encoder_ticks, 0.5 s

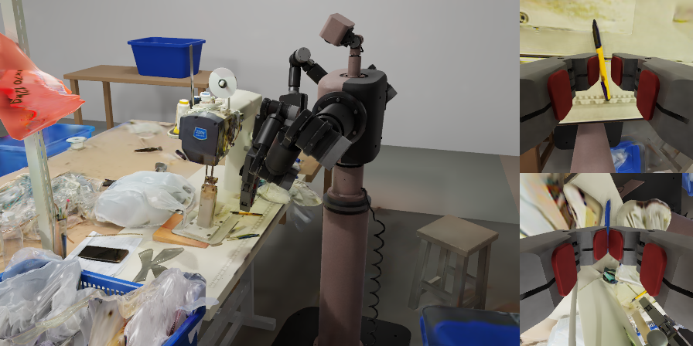R joints -44 58 -102 95 72 -126 -25, 352 -420 109, -8 37 -93, -84 47 26, 12. L joints -123 -122 165 -84 -13 111 -91, 368 17 34, 23 -14 -96, 6 -99 15, 23. Camera -372 1719 847, 35 -87 -34, -93 -37 0
1546,2704,887,3125,2862,610,1765,12,653,664,3925,1087,1896,3312,1014,23

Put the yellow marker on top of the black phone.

1546,2704,887,3125,2862,610,1765,11,694,659,3915,1123,1948,3306,1159,25
